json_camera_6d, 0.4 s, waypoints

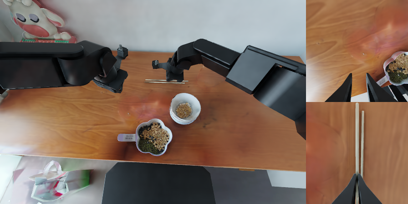R 75 -109 653, -26 35 90, 4 -93 37, 3. L -128 -47 485, 6 37 92, 90 37 -21, 23. Base. Camera 567, 0 -49 -87
{"right": {"position": [0.075, -0.109, 0.653], "rotation": [-0.965, -0.135, -0.225, 0.043, -0.927, 0.372], "gripper": 0.003}, "left": {"position": [-0.128, -0.047, 0.485], "rotation": [0.422, -0.850, 0.315, 0.905, 0.370, -0.213], "gripper": 0.023}, "base": [0.000, 0.000, 0.000]}

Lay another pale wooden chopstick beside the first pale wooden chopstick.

{"right": {"position": [0.074, -0.102, 0.667], "rotation": [-0.965, -0.136, -0.223, 0.044, -0.926, 0.374], "gripper": 0.000}, "left": {"position": [-0.128, -0.047, 0.485], "rotation": [0.422, -0.850, 0.315, 0.904, 0.370, -0.213], "gripper": 0.024}, "base": [0.000, 0.000, -0.001]}
